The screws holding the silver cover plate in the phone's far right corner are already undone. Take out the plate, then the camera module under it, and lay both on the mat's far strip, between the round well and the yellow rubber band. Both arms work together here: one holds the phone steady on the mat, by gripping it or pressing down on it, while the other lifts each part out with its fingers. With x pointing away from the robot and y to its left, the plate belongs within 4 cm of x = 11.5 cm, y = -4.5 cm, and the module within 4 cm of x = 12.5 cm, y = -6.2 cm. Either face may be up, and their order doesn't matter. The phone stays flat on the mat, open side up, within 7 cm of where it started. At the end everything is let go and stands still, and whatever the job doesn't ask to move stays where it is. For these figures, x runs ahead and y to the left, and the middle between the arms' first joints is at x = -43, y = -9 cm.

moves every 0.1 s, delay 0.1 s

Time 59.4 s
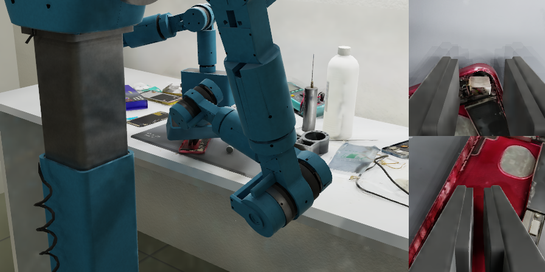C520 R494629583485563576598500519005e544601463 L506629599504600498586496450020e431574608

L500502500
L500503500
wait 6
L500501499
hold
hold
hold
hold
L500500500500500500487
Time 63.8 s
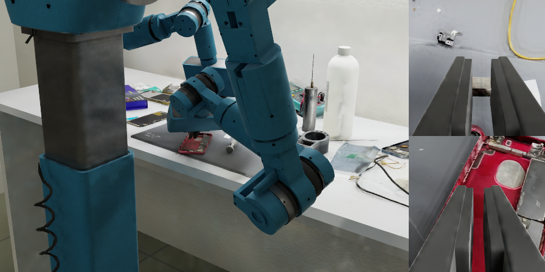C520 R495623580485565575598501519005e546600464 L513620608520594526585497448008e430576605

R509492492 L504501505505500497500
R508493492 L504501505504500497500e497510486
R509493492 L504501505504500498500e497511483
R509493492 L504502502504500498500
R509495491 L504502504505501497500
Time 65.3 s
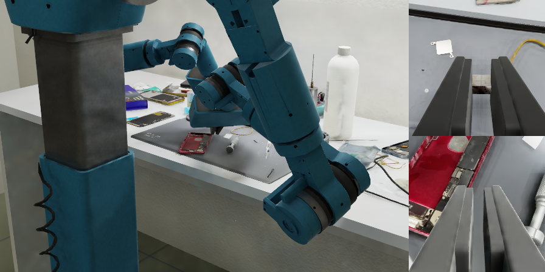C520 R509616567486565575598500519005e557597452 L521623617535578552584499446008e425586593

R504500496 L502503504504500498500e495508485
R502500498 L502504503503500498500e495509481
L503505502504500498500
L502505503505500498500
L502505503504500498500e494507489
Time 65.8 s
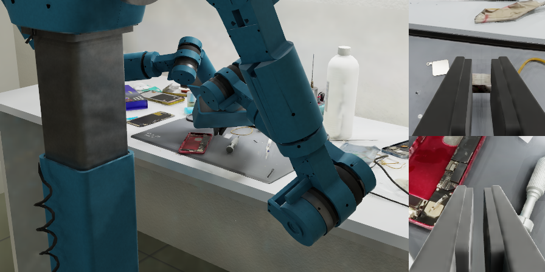C520 R510616566486565575598500519005e558597451 L523624619538573557584499445008e423589589

L502504503503500498500e494507486
L501504501503500498500
L501504502503501499500
L501502502502500499500
L501502501e498504488
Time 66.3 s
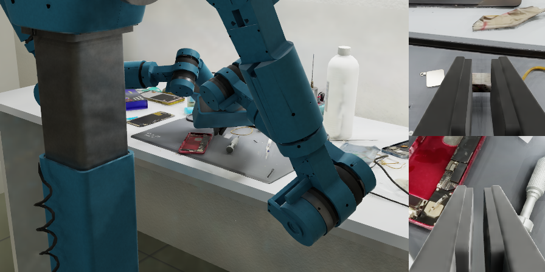C520 R510616566486565575598500519005e558597451 L523626621540568561584500445008e421591586

L500503500e498504486
L500504499
L500503500501500500500
L500502500
L500502501
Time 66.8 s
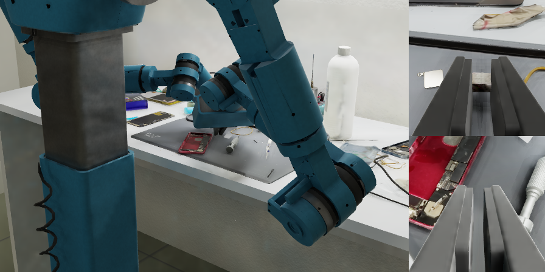C520 R510616566486565575598500519005e558597451 L524628621541567562584500445008e420592583

L500502501e498502493
L501502500e498502492
L500503499
L500502500
L500502500
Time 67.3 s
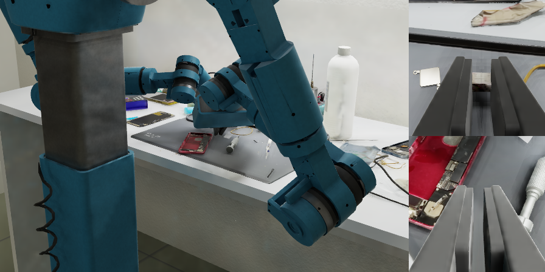C520 R510616566486565575598500519005e558597451 L524629620541567562583500445008e420592581

L500502500
L500502500
L500503500
hold
hold
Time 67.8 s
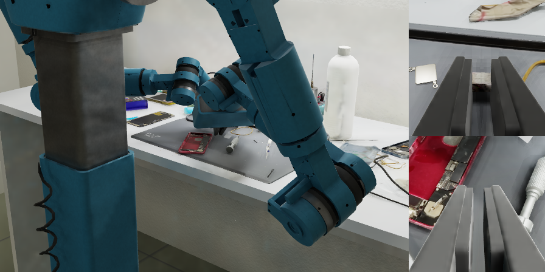C520 R510616566486565575598500519005e558597451 L524630620541567562583500445008e420592581

hold
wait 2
L500500500501500500506
L500500500501500500506
hold
hold
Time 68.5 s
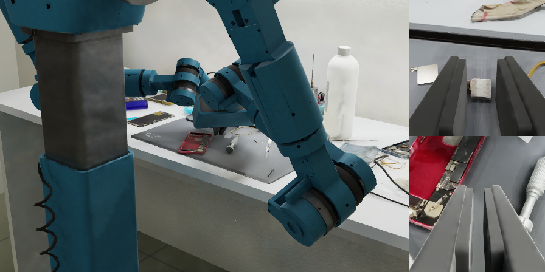C520 R510616566486565575598500519005e558597451 L524630621541567563584501445013e419592581

hold
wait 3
L499495500
L499491499
L498481497
L496472495
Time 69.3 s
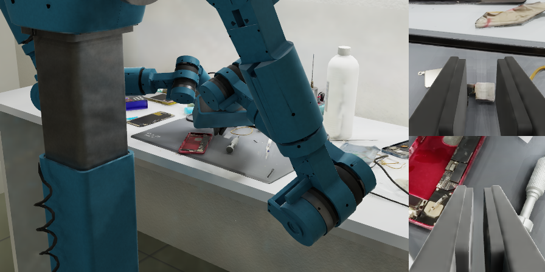C520 R510616566486565575598500519005e558597451 L523626621540566563584501446013e420592580

L492464487
L487460481
L493477488
L499494496
hold
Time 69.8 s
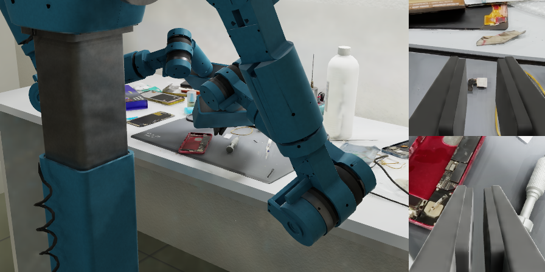C520 R510616566486565575598500519005e558597451 L519611615541566563584500445013e421592578

hold
hold
hold
hold
hold
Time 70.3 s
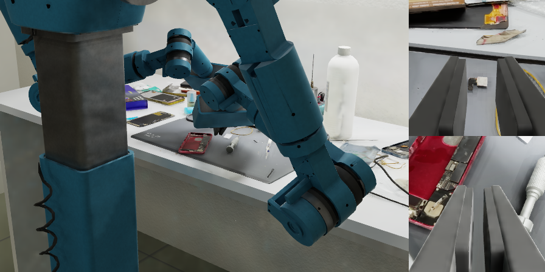C520 R510616566486565575598500519005e558597451 L519611615541566563584500445013e421592578

hold
hold
hold
hold
hold
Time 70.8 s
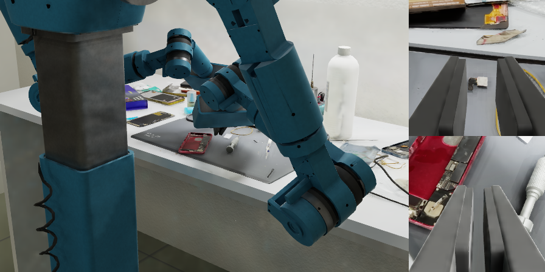C520 R510616566486565575598500519005e558597451 L519611615541566563584500445013e421592578

hold
hold
hold
hold
hold
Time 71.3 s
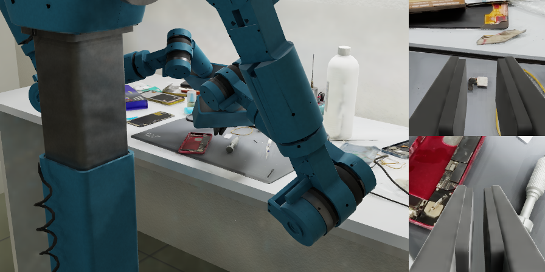C520 R510616566486565575598500519005e558597451 L519611615541566563584500445013e421592578

done
